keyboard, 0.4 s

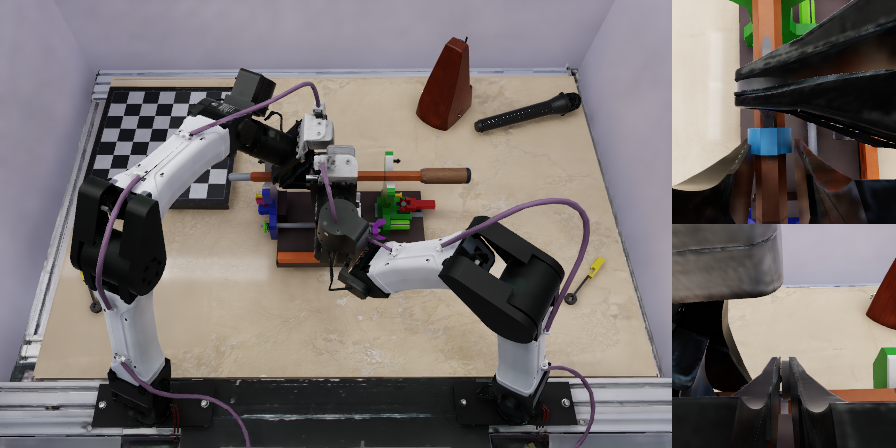R -9 770 540, 2 -5 100, 100 1 -2, 7. L -43 817 539, 81 59 0, -1 1 -100, 27. Camera 957, -1 88 48, 100 1 0

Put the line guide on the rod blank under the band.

R> a5 f2 w1 q1 x1 L> d1 w2 i1 e1 x12
